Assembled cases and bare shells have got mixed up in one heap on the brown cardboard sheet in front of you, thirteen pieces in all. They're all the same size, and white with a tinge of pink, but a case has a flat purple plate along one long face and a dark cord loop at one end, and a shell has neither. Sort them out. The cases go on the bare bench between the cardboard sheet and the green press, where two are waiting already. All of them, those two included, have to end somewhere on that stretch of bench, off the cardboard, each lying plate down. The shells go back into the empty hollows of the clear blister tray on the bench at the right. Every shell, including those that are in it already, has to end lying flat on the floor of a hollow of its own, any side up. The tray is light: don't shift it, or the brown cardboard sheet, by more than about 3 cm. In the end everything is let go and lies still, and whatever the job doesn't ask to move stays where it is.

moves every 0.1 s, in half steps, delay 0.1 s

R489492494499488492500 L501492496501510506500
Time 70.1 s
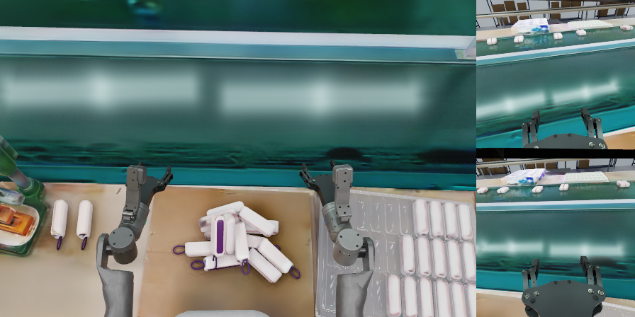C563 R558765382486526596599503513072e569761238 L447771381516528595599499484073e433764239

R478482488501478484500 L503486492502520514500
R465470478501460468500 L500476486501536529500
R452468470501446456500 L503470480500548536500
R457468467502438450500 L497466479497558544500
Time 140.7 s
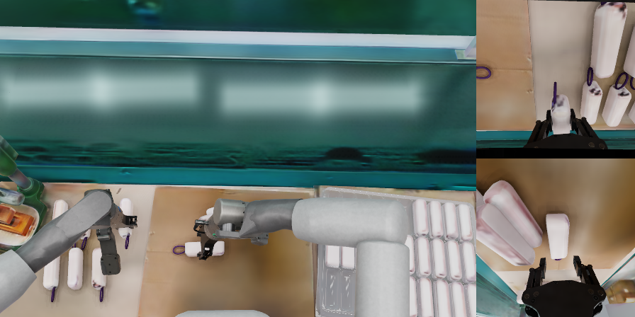C563 R479789329466594499504500400049e562680307 L427788341499599517400500492028e379702268

hold
R486502498500500488500 L500518502
R470506497500498478500 L502538502502502500490
R456520495499496480500 L501550496
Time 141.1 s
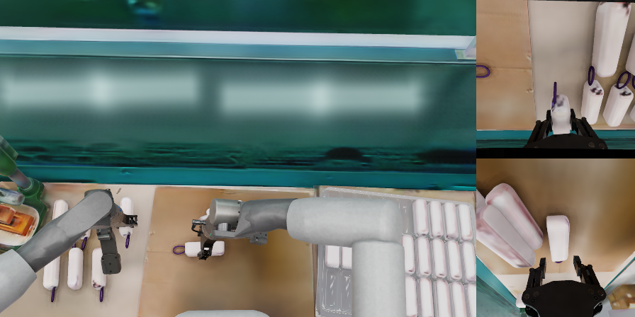C563 R478789329472596499504500400049e558681307 L427789342499598518400501493028e380703269

R465536501501498482500e431544499 L501550492
R482542497500500488500e467552501 L499538496
R485534492 L499530496
R493528495 L500516498498500502518
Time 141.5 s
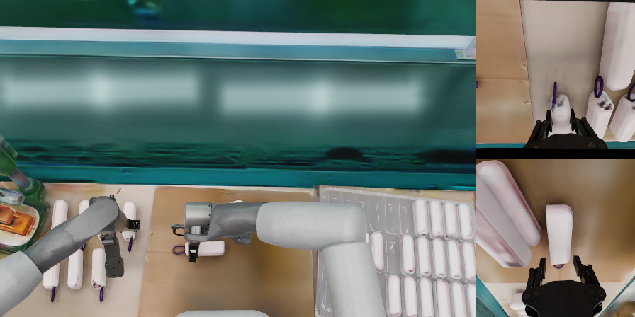C563 R472795329483599499505500400049e546687307 L427798342499598518400501493028e381705270

R492528499 L501508496498500502518
R496518499500500500460e508532501 L500494498500500500516
R498508500500500500460e514530500 L498484498500500500505
R499502496497502504463 L498466498
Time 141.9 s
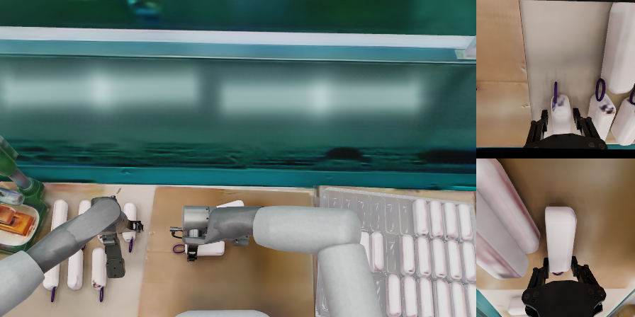C563 R471799329483599500505501400037e546692307 L427798342499598517400500493045e381705270

R499502494498500502464 L502454500
R499478496498500500464 L512442502504498490509
R499456496498500500464 L520434499505498483509
R500422514490530513490e554492505 L531432495508496477506
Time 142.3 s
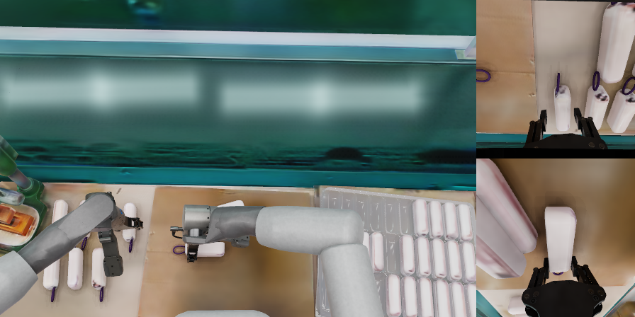C563 R471797328483599498505499400036e549693307 L429789341503598518400505492050e379702268

R504402527478558523490e586510504 L544434493508496473500
R507406542471572532490 L550438490507494469500
R505418545468574533490 L552440490509494469500
R512430553466574535490e581522487 L556444489509494467500
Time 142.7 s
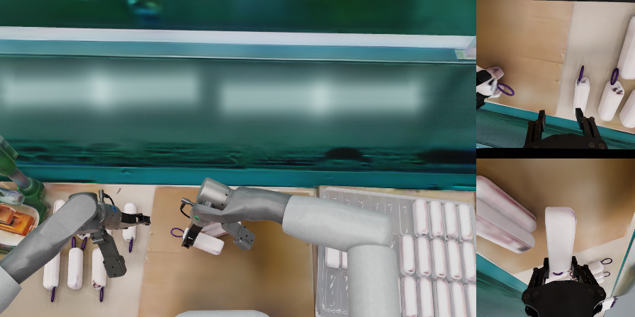C563 R471779333465594493466481408036e562694307 L438777339523595523404526489054e376699261

R510432554468574537490e576510484 L559446487508494465500
R518434568470570536490 L559452487507494467500
R516434565470564536490 L561454485509496467500
R517448557479550527490 L564458482507496467500
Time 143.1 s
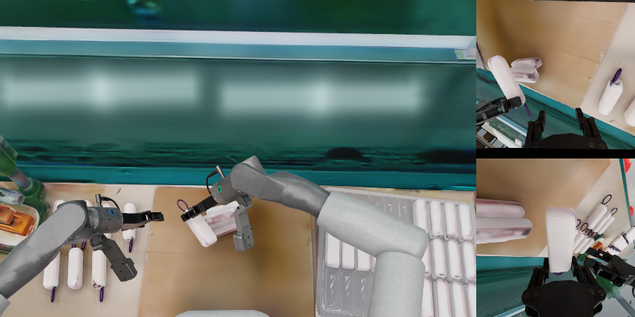C563 R472765344439579496436448444036e577698304 L451766338544584530414550487054e373697254

R515460547487534520490 L562460482507496469500
R506478523492516511490 L563464484506496473500
R506494511 L563466484506496475500
R501498504 L557474487503498480500
